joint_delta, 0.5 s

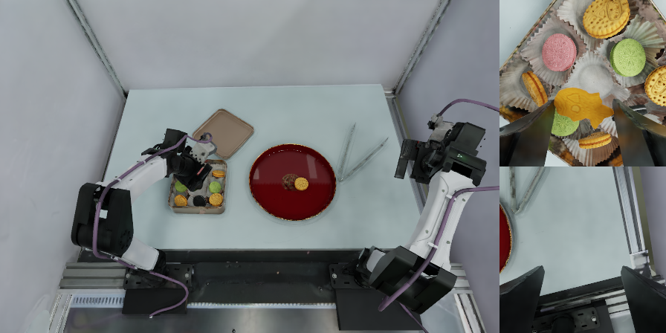R joints -33 65 69 -61 -10 -15, 225 -425 229, 55 -15 -82, -26 -97 0, 85. L joints -13 88 52 -30 13 31, 307 220 68, 35 -31 -88, -71 -70 -3, 63. Camera -175 0 967, 51 3 -86, 1 -100 -3

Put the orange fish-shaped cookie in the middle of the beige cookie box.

L499508488511513499489
